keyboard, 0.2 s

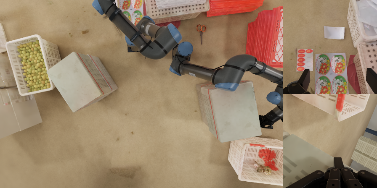R 773 1222 -406, -39 47 -79, 14 -82 -56, 0. L -275 1036 671, 0 87 49, 100 0 -1, 88. Camera 1617, -11 99 -13, 99 11 0

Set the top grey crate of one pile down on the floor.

R> a4 s4 e1
